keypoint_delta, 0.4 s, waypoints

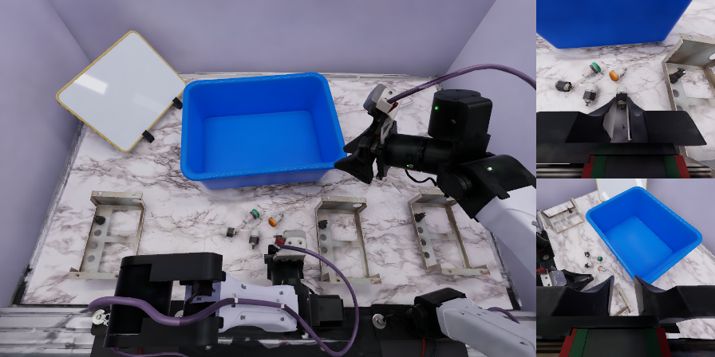R 157 486 310, -79 41 45, 50 1 86, 42. L 38 690 184, -3 30 95, 100 1 3, 21. Camera 715, 1 89 47, 100 -1 0

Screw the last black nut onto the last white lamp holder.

R500500500500500500500500500 L499499500519501501480500500
